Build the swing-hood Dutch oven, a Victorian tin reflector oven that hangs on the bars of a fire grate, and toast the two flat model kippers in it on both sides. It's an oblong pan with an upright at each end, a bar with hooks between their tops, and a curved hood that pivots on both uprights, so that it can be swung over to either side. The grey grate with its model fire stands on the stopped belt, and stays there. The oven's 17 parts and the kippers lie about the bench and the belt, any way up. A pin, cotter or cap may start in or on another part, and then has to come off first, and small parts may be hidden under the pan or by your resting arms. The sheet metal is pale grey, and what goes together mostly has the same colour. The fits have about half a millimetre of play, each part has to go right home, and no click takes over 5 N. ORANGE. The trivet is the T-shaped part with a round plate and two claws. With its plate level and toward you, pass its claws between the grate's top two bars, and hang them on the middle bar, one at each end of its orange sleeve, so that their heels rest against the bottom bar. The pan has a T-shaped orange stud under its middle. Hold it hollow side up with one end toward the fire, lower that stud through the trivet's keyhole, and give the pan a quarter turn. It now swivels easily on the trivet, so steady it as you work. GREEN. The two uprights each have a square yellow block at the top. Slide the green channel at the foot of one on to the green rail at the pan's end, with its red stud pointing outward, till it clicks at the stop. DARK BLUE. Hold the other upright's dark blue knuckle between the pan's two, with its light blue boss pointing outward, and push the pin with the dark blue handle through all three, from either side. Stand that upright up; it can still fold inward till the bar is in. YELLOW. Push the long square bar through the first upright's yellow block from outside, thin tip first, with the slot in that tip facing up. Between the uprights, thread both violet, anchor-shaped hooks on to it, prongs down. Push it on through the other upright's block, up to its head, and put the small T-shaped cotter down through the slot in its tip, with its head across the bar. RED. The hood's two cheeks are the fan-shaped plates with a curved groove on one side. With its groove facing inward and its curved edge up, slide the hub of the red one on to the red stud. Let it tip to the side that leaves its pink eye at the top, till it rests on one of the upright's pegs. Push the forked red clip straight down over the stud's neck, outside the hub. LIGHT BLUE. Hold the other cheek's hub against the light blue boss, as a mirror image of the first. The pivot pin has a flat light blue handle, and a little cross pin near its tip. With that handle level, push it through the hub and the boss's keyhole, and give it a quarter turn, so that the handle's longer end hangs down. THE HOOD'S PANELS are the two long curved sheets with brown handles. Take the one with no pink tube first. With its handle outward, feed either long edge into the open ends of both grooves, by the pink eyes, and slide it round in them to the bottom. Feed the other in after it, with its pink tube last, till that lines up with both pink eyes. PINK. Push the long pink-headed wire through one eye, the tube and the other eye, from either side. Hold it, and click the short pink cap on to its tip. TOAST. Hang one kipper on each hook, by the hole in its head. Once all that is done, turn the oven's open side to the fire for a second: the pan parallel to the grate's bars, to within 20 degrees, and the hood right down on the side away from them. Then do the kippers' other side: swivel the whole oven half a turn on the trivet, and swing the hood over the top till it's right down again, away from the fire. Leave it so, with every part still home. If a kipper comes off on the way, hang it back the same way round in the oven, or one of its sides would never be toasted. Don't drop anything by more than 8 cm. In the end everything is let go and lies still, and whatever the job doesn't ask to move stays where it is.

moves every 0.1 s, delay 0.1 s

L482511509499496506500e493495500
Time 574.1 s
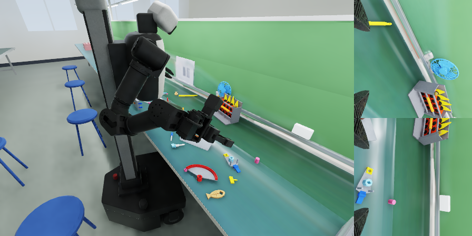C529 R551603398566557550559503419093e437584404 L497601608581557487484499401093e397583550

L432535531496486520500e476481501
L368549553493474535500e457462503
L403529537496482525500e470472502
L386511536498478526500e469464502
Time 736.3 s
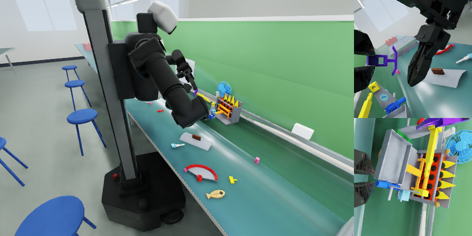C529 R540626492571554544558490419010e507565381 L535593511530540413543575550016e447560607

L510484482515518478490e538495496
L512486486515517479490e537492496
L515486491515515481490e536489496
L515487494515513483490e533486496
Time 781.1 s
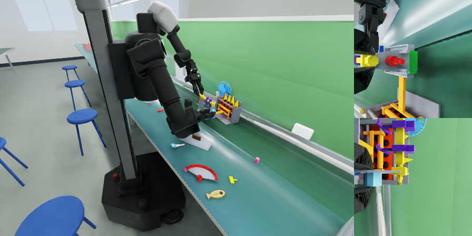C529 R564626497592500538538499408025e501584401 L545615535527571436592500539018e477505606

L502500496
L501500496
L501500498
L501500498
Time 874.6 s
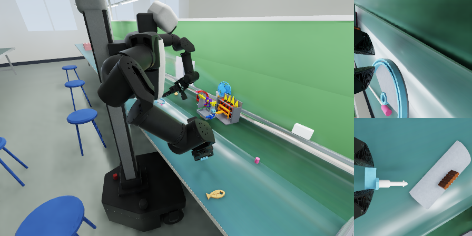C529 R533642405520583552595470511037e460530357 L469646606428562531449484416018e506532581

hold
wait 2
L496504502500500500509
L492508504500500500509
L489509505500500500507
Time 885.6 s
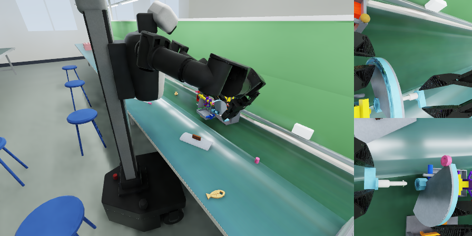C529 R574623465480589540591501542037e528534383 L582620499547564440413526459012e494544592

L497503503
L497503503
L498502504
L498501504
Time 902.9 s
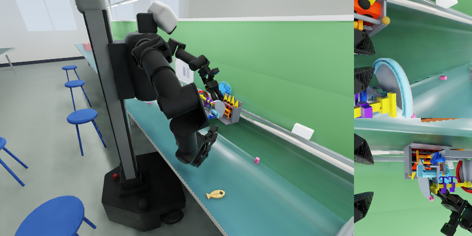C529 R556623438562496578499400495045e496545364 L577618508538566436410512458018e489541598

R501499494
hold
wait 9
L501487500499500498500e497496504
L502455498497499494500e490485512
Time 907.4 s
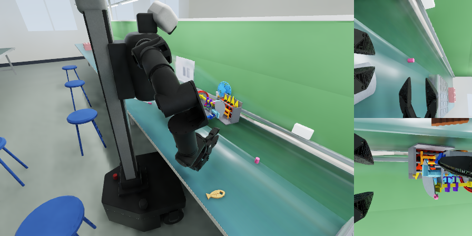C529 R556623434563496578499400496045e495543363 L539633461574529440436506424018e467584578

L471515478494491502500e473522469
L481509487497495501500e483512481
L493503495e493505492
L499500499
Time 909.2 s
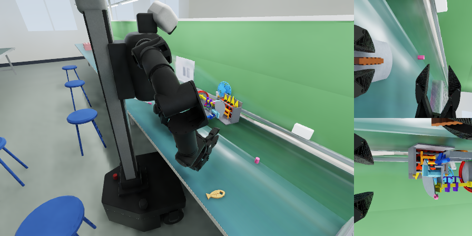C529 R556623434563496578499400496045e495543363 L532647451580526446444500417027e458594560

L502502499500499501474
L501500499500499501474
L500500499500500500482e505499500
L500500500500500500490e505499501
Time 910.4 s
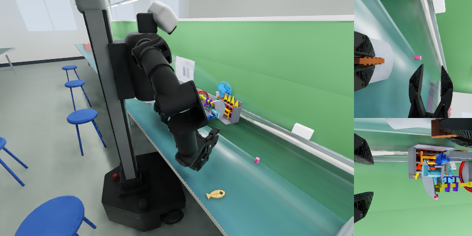C529 R556623434563496578499400496045e495543363 L533643451581527447445500416012e460593562

L500484500
L500489500
L501494500
L501499501
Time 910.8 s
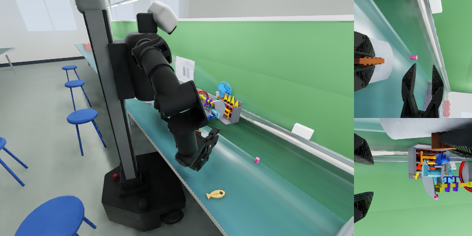C529 R556623434563496578499400496045e495543363 L533638450581526447445500416012e460593564

hold
hold
hold
hold
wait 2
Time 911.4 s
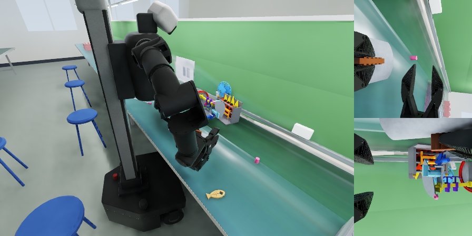C529 R556623434563496578499400496045e495543363 L533638451581527447445500416012e461592564

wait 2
R500497504502499499500e501502501
R502489516503496497500e503503502
R504478533505491495500e507503504
R505463549508487491500e511504506
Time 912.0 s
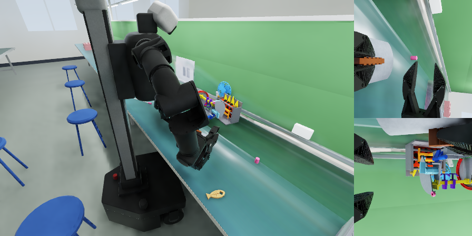C529 R556620438559492580496400493045e496544364 L533638451581527447445500416012e461592564

R503451560509483488500e515505508
R496442567510480485500e518503509
R491432570510477481500e521502511
R481428571508473479500e525499513
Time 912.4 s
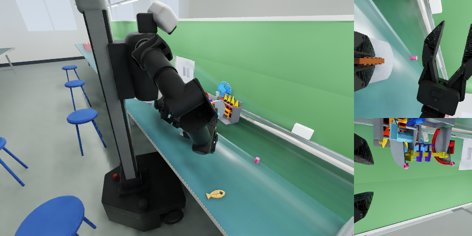C529 R555600462533473591482404479045e503545367 L533638451581527447445500416012e461592564

R473426566506471475500e527495514
R464429560504471471500e529491516
R457437552501471468500e530487517
R453447542498471465500e531481518
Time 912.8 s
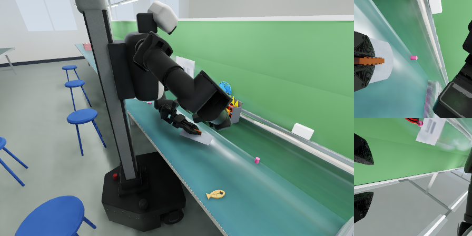C529 R542573488482466592461416461045e513543373 L533638451581527447445500416012e461592564

R455459532496472462500e530476519
R461471524494474459500e528472519
R470483517493478458500e525467519
R482489512492482457500e521463517
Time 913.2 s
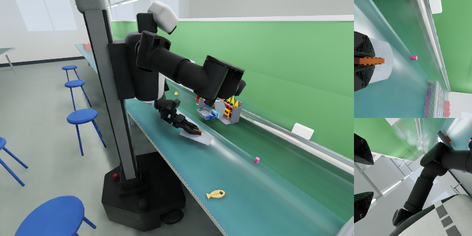C529 R525560500437497577439440448045e525533380 L533638451581527447445500416012e461592564

R494495508491485457500e516462516
R506495507492487458500e513461516
R515493506493490460500e509461514
R521490505494493462500e504463512
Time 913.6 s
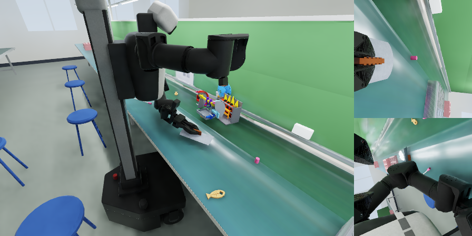C529 R524559503436548560424475440045e531518386 L533638451581527447445500416012e461592564

R523487504495495466500e501466510
R522484504496497471500e499470508
R520485504497498477500e498476507
R514487504498498483500e498482505
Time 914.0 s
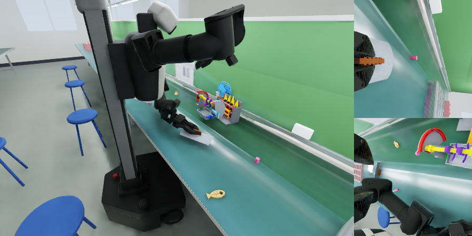C529 R534554504461576553423505436045e532506390 L533638451581527447445500416012e461592564

R508492502499499490500e499489503
R502497501500499496500e499496501
hold
hold
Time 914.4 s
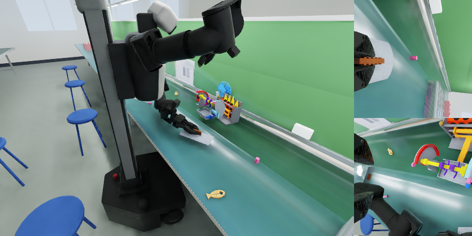C529 R538551504470581551425514435045e531501391 L533638451581527447445500416012e461592564

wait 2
L501498503501502497490e502498505
L504493512505505491490e508492515
L508489525511509484490e516484529
L510484537516513478490e521474541
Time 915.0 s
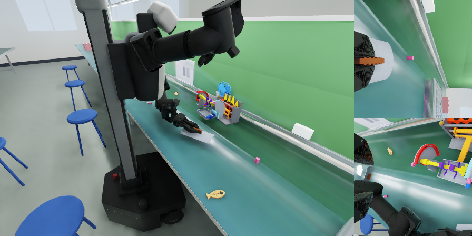C529 R537552504470581551425514435045e531501391 L534636454580522444441509419012e463590569

L511481547520515474490e522464549
L509479555523516472490e520455553
L507479560524515472490e514449553
L505479563524514474490e506445549
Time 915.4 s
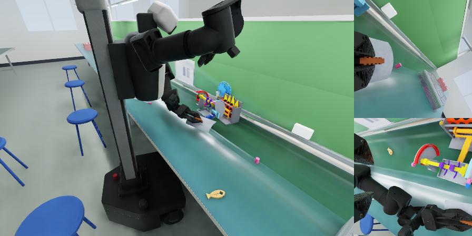C529 R537552504470581551425514435045e531501391 L537627473572510432438553442012e471575587

L502480562524512477490e498445544
L501479557521509480490e492450537
L500482547517507484490e488459528
L500486535513505488490e488470519
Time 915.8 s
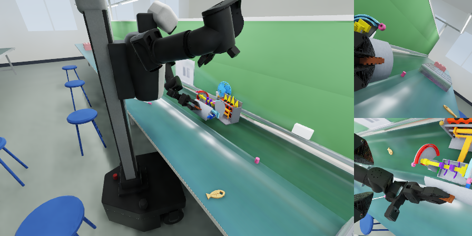C529 R537552504470581551425514435045e531501391 L538618496563510423454585474012e470555604

L500491521507502493490e492482511
L500496509503500497490e497493504
L499500502
hold
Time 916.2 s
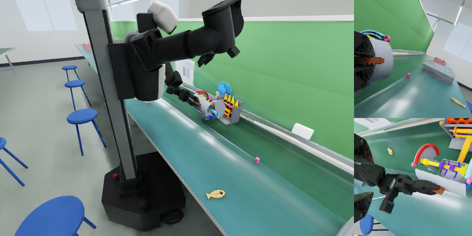C529 R537552504470581551425514435045e531501391 L537615503562512422461591483012e467548608

hold
hold
L501498501499500503490
L502497501498500505490
L503495501498500506490
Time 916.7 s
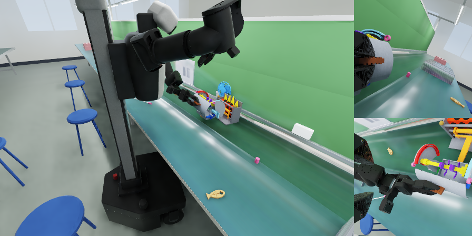C529 R537552504470581551425514435045e531501391 L537615503561513422459589482012e467548609

L504494501497500506490
L504493501497500506490
L504494502497500506490
L505494502497500505490
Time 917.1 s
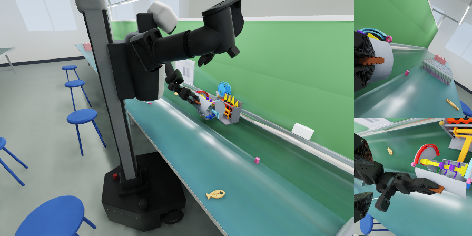C529 R537552504470581551425514435045e531501391 L538613503560516421450584479012e467546609

L505495502498500505490
L504497502499499503490
L502497501
hold
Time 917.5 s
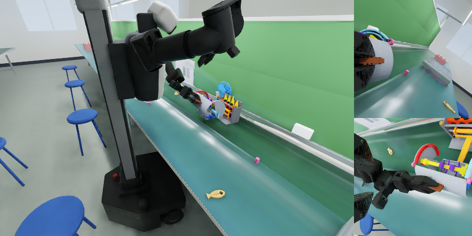C529 R537552504470581551425514435045e531501391 L539612504559517421445580476012e466545610

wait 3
L501500501
L502499501500500501490
L502499501499500502490
L501498500
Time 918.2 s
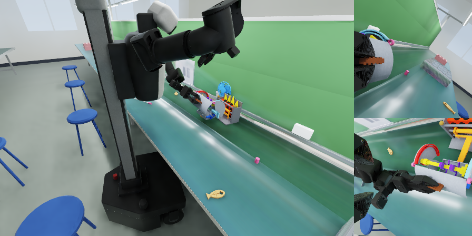C529 R537552504470581551425514435045e531501391 L540612504559517421445580476012e466544610

L501499500499501502490
L502499501
L503498502499500502490
L501499501
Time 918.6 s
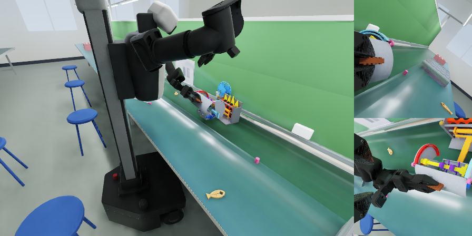C529 R537552504470581551425514435045e531501391 L540611504558518421442578475012e466544610

L501498500499500502490
L501498500
L502498500499500502490
L501498500
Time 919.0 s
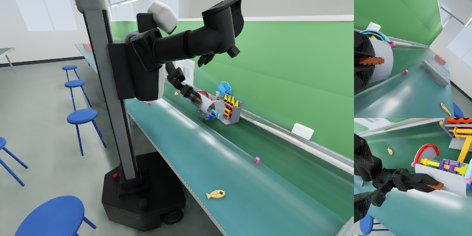C529 R537552504470581551425514435045e531501391 L541611505558518421440576474012e466544610

L501498501499500502490
L501498501
L501498500499500502490
L501498500
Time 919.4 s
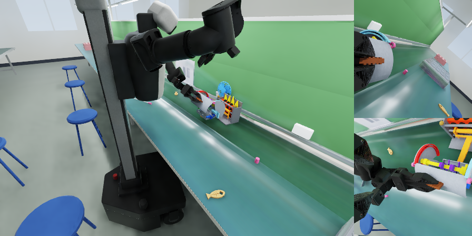C529 R537552504470581551425514435045e531501391 L541610505558519421438573472012e466543610

L501498500499501502490
L501498500
L503498501499500502490
L502498501
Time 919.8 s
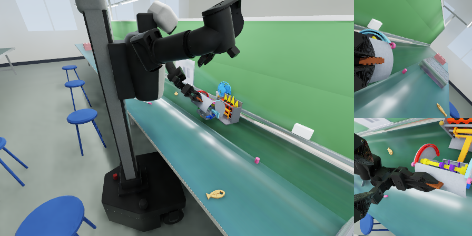C529 R537552504470581551425514435045e531501391 L541609505557520420436571472012e466543610

L502498501499500502490
L502499501
L502498501499500502490
hold
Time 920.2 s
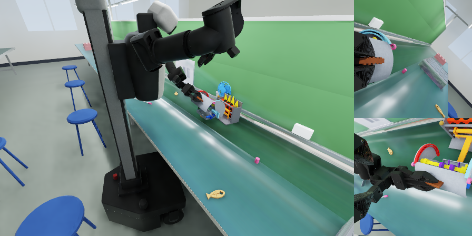C529 R537552504470581551425514435045e531501391 L542609505556520420433569470012e466543611

hold
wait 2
L501499500
L502498501499500502490
L502498501498500504490
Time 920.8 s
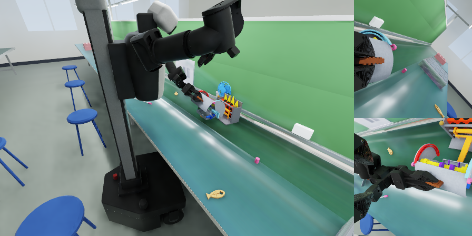C529 R537552504470581551425514435045e531501391 L542609505556521420432567470012e466542611

L503498501499500503490
L503498502499500503490
L503498502499500503490
L503498502498500503490
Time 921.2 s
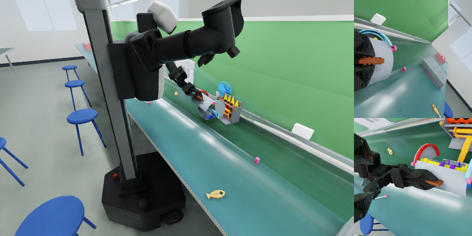C529 R537552504470581551425514435045e531501391 L543608505555522419429563469012e466542611

L503498501498500503490
L502498501499500503490
L502498500499500503490
L502498501498500503490
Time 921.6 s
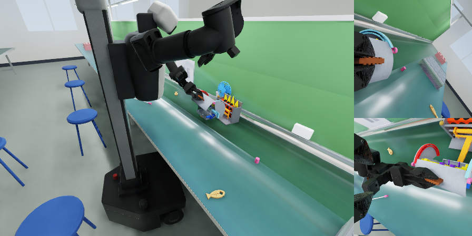C529 R537552504470581551425514435045e531501391 L544607506554523419426559467012e466541611

L502498501498500503490
L502499501
hold
hold
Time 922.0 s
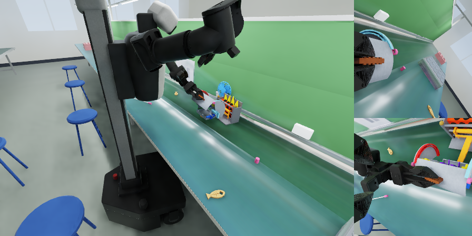C529 R537552504470581551425514435045e531501391 L544607506553523418424556466012e467541611

hold
L500500499500500500514
L500500499500500500505
hold
hold
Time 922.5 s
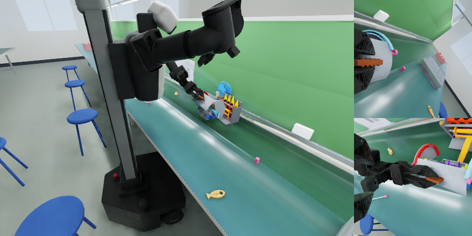C529 R537552504470581551425514435045e531501391 L545607506553523418424556466018e467541611

hold
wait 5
L502499501499500504500
L504497502497499507500
L507495504496499508500
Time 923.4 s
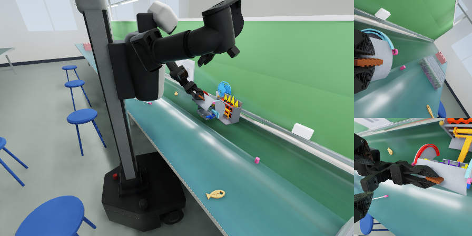C529 R537552504470581551425514435045e531501391 L545606506553524418422552465017e467541611

L508495504495499509500
L510495506495499509500
L509496505495499510500
L510496505495499510500
